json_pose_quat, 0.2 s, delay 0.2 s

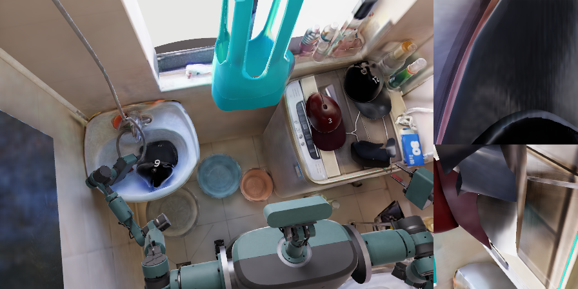R 226 -526 952, 77 33 -55, -56 -6 -83, 59. L 484 530 702, 36 -43 -83, 45 -70 55, 80. Camera 158 193 2127, 24 -4 -97, -17 -99 0
{"right": {"position": [0.226, -0.526, 0.952], "rotation": [0.418, -0.692, 0.543, -0.227], "gripper": 0.059}, "left": {"position": [0.484, 0.530, 0.702], "rotation": [0.269, 0.915, 0.280, 0.113], "gripper": 0.080}}

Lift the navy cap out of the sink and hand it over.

{"right": {"gripper": 0.060}, "left": {"position": [0.487, 0.526, 0.699], "rotation": [0.277, 0.912, 0.280, 0.114]}}
